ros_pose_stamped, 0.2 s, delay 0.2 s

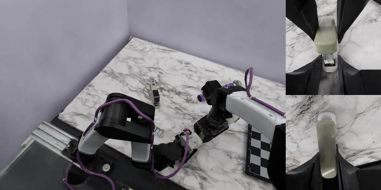R 266 -57 51, 0 -2 -100, -51 -86 1, 29. L 236 -40 19, 84 -50 -23, -52 -86 -2, 29. Camera -111 -6 726, 54 29 -79, 47 -88 -1
right_pose: {position: {x: 0.2660, y: -0.0569, z: 0.0515}, orientation: {x: 0.964, y: -0.265, z: 0.002, w: 0.008}}
right_gripper: {position: 0.0290}
left_pose: {position: {x: 0.2361, y: -0.0401, z: 0.0185}, orientation: {x: 0.753, y: -0.217, z: 0.601, w: 0.158}}
left_gripper: {position: 0.0288}

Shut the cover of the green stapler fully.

right_pose: {position: {x: 0.2579, y: -0.0533, z: 0.0377}, orientation: {x: 0.963, y: -0.269, z: -0.003, w: 0.007}}
right_gripper: {position: 0.0235}
left_pose: {position: {x: 0.2359, y: -0.0403, z: 0.0186}, orientation: {x: 0.753, y: -0.216, z: 0.601, w: 0.158}}
left_gripper: {position: 0.0000}
